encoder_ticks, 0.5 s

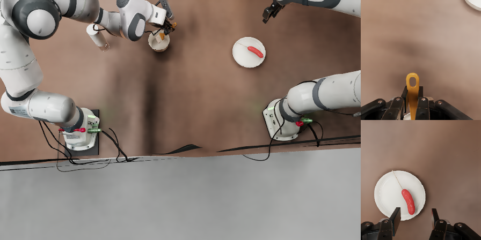R joints 12 -13 -1 -144 2 129 -26, 419 -437 210, -5 2 -100, 56 -83 -5, 51. L joints -12 33 -34 -125 -9 181 43, 466 32 93, 18 -51 -84, -95 -33 0, 17. Camera -214 14 1116, 17 -1 -98, -5 -100 0
2186,1895,2035,408,2067,3512,1757,51,1907,2419,1665,628,1948,4108,2540,17

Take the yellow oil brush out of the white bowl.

2186,1895,2035,408,2067,3512,1757,50,1625,2317,1897,667,2020,3942,2178,0
